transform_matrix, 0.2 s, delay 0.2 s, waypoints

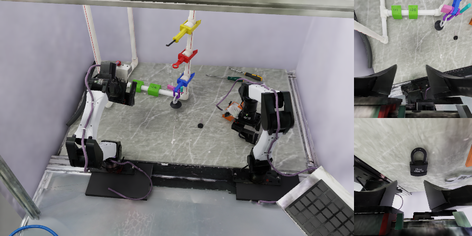R 190 -297 67, -7 -3 -100, 91 -41 -5, 81. L 202 276 228, 68 -17 -71, -24 -97 1, 87. Camera -740 -45 1165, 67 7 -74, 9 -100 -1
right matrix: 0.403 0.912 -0.071 0.190 0.914 -0.406 -0.027 -0.297 -0.054 -0.054 -0.997 0.067; gripper: 0.081
left matrix: 0.690 -0.237 0.683 0.202 -0.165 -0.971 -0.171 0.276 0.704 0.005 -0.710 0.228; gripper: 0.087

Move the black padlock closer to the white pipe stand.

right matrix: 0.329 0.944 0.002 0.210 0.944 -0.329 -0.013 -0.311 -0.012 0.006 -1.000 0.068
left matrix: 0.687 -0.238 0.687 0.201 -0.170 -0.971 -0.166 0.276 0.707 -0.003 -0.707 0.228
